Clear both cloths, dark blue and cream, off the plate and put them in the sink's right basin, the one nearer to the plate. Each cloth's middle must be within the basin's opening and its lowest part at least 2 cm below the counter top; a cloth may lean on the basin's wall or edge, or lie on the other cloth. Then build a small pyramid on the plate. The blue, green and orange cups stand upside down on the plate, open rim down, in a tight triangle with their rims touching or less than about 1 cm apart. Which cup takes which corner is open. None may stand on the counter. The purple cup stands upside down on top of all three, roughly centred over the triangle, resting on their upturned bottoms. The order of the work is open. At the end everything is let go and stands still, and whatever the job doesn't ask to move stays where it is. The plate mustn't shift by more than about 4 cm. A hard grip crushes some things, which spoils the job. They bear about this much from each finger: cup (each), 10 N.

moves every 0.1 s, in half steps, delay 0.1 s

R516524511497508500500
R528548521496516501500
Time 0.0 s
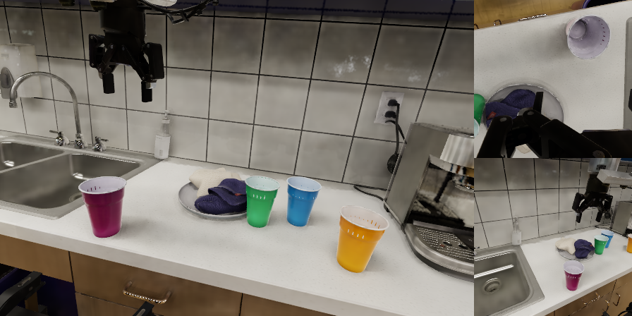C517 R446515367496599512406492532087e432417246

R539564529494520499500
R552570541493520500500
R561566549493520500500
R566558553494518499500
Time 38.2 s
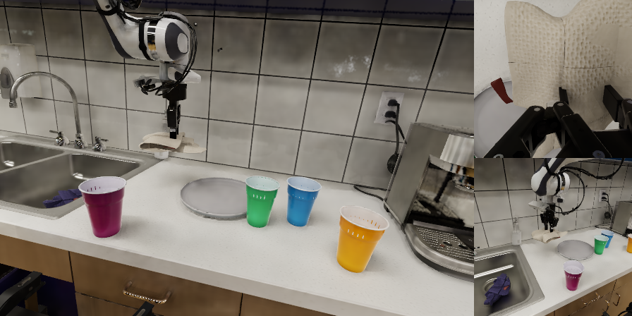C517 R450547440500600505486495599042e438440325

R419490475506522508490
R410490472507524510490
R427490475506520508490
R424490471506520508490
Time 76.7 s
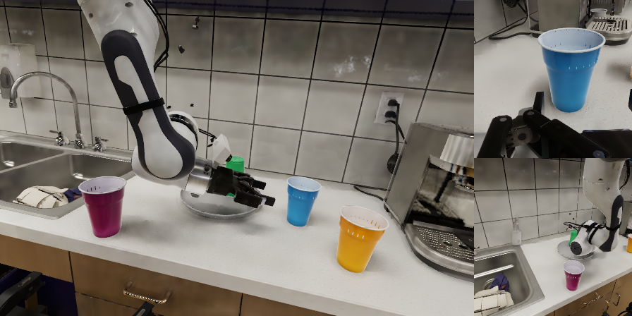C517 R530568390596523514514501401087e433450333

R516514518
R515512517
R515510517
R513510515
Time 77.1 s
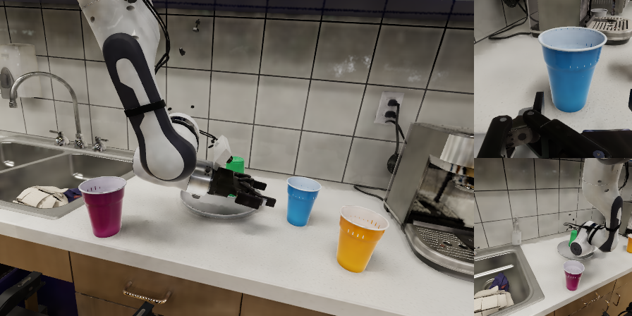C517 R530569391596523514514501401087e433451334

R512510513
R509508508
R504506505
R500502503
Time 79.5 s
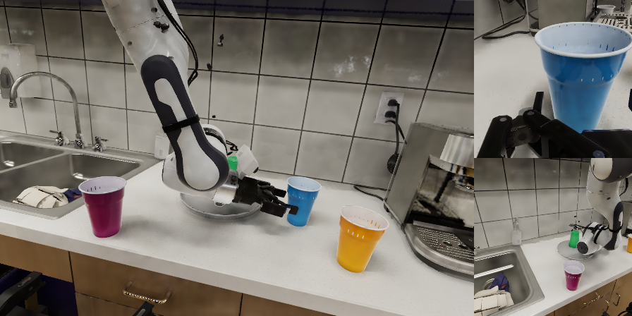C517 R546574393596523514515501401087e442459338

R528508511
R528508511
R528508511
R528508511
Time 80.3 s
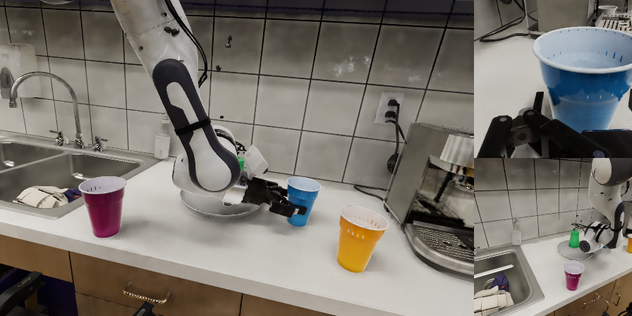C517 R551574394596523514514501401087e444460339

R509506508
R508506507
R508506507
R504504505
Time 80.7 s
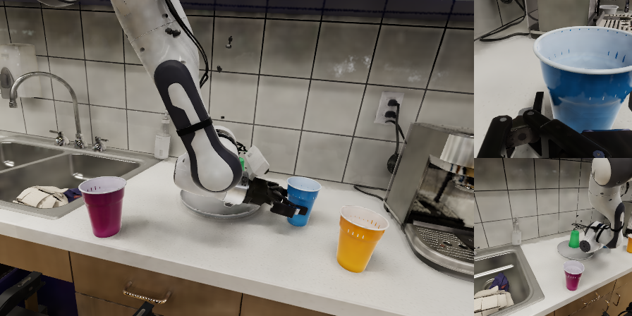C517 R552575395596523515515501401087e445461339

R501502504
R498500504
R497498502
hold
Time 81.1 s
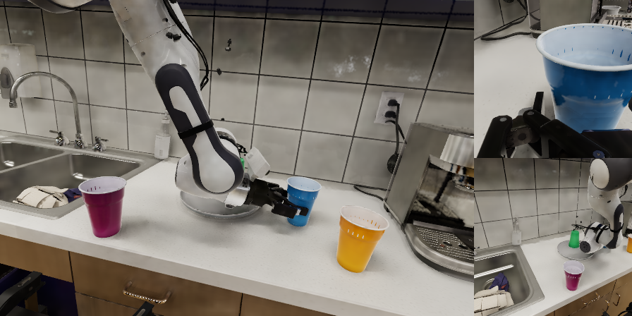C517 R553576396596523515516500401087e444463340

R499498496
R499498496
R499498496
R499500496
R499500496
R499500496
R499500496500500500490
R499500496500500500490
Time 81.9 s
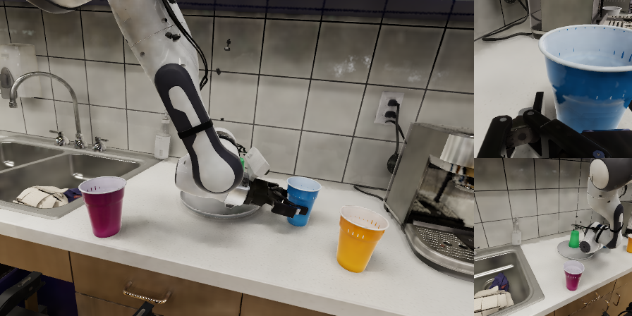C517 R553575396596522516516500401085e444463340

R499500496500500500492
R499500496
R499500496
hold
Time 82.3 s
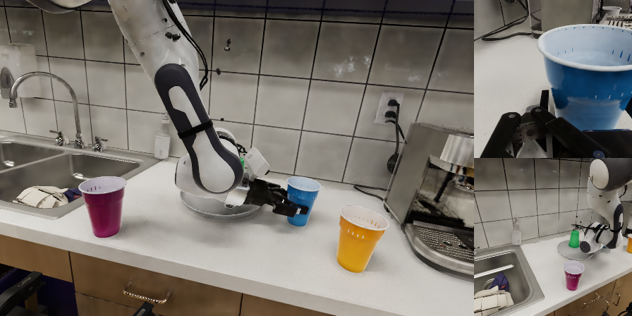C517 R553575396596523516516500401076e444463340

hold
hold
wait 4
R498448501
R498400501
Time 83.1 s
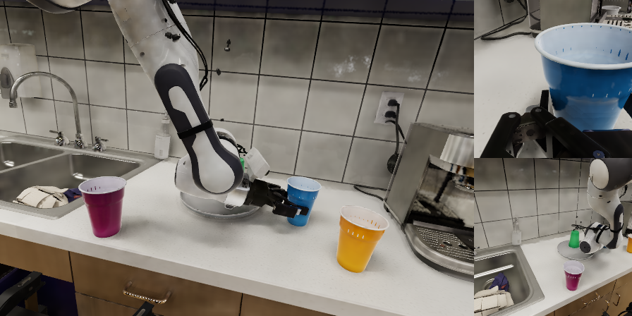C517 R553575395596523515516500401076e444462340

R497394500
R492406496
R472448469494500509500
R456482443492500513500
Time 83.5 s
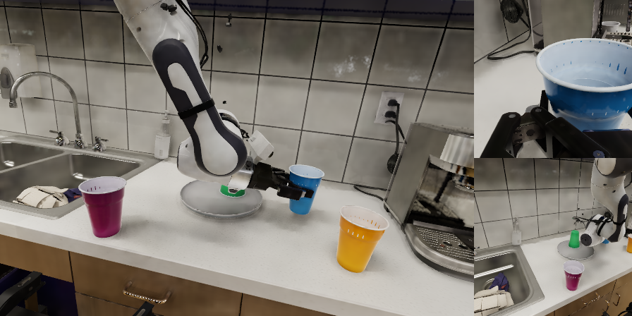C517 R554562396596521516516502401076e443454336

R447500432491500514500
R452504438492500513500
R456500448496500511500
R464496457497500510500
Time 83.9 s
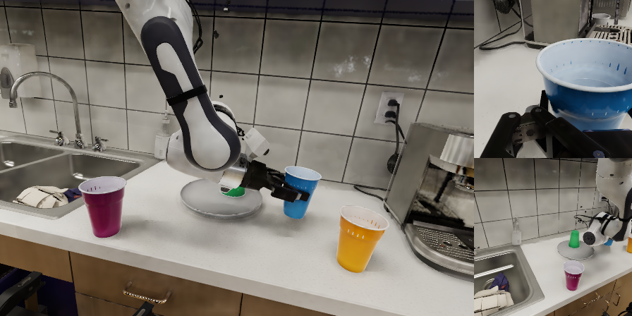C517 R548563388595527515515500401076e442447331

R468494464499500508500
R473494470499500506500
R477494475
R480494480501498504500
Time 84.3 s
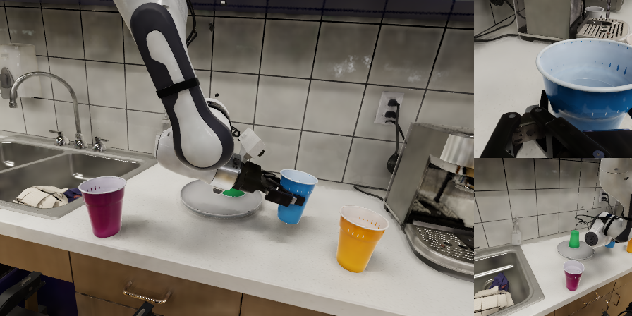C517 R544563382594530514515499401076e441444329

R484494482
R485492483
R485492483500500503500
R489490488
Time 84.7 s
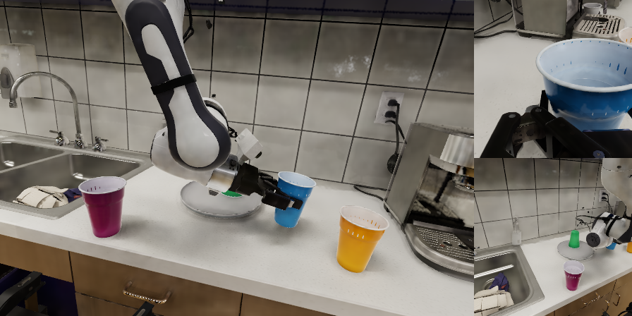C517 R542564380594531515516500401076e440442327

R491490494
R493490498
R496490501
R497490500
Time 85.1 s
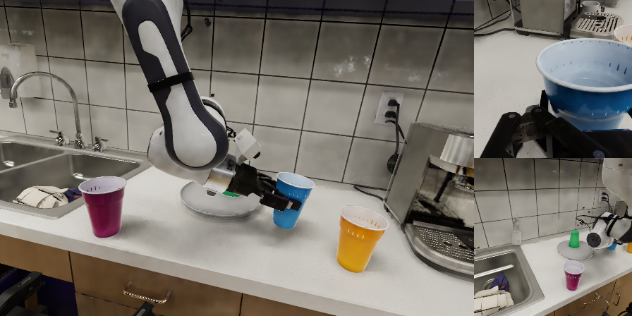C517 R541564378594532514515499401076e440441326

R498490501
R498492501
R498494501
hold
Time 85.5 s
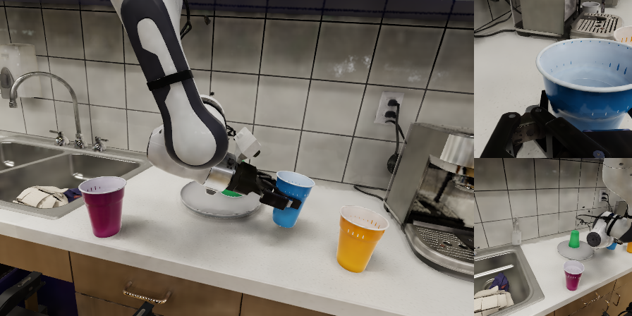C517 R541563378594532515515500401076e440441326

hold
hold
R500500500540514508500
R500500500582528514500
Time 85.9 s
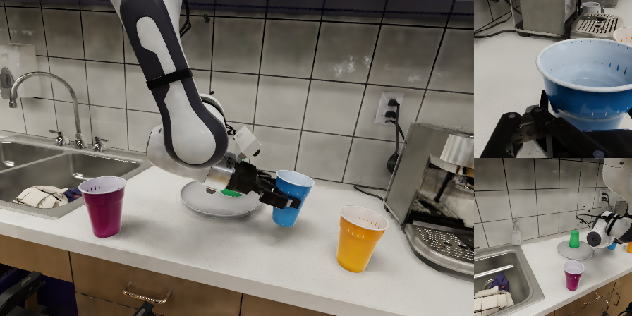C517 R540563378593532515515502401076e440440325

R500500500617540521500
R502502499633546521500
R502504499638548522500
R502502499641550523500
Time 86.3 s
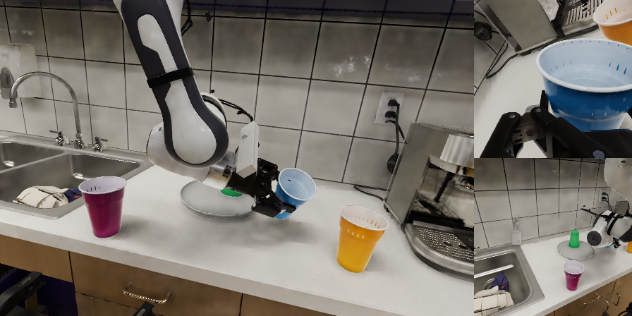C517 R540562378593533515494554416076e441439325

R502500499643550522500
R503498500643550522500
R501498502643552519500
R500498500643552519500
